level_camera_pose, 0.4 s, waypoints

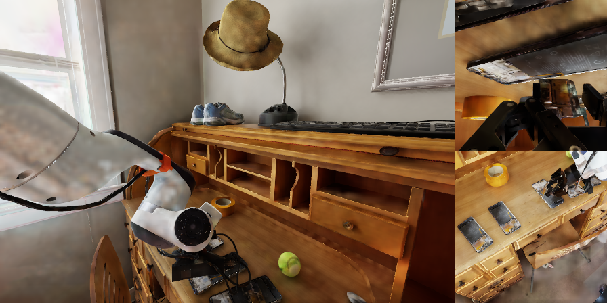R -117 425 585, -13 63 76, -98 1 -17, 46. Camera 638, 0 19 98, 100 0 0
R471606396487563576402501483046

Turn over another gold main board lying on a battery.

R470606396487563577401500483068
